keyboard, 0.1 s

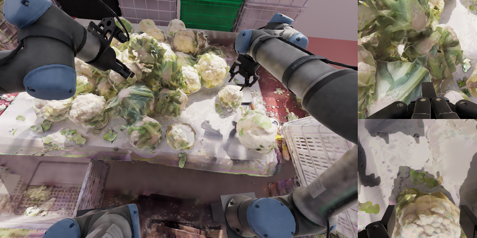R 325 580 536, -26 94 -22, -66 0 75, 70. L -158 413 420, 37 85 37, 71 0 -70, 0. Camera 757, 4 87 49, 100 -5 0

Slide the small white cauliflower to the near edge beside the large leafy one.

R> d18 r1 w20 q2
